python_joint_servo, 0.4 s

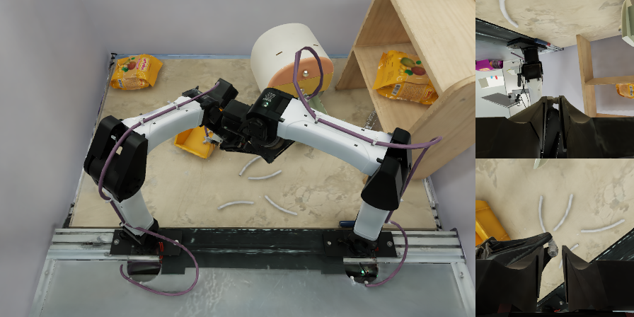R joints 61 103 100 -90 29 114, 211 -42 190, 39 -27 -88, -77 -62 -15, 25. L joints -34 100 73 -45 45 -105, 223 -27 167, -23 -71 -67, 90 -41 12, 18. Camera -168 31 879, 46 1 -89, 1 -100 -1
right.servo_j([1.059, 1.801, 1.752, -1.566, 0.505, 1.997])
right.gripper.move(0.025)
left.servo_j([-0.600, 1.741, 1.269, -0.783, 0.794, -1.826])
left.gripper.move(0.018)

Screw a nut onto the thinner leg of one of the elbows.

right.servo_j([0.957, 1.752, 1.814, -1.573, 0.425, 1.616])
left.servo_j([-0.588, 1.711, 1.247, -0.866, 0.652, -1.786])
left.gripper.move(0.000)
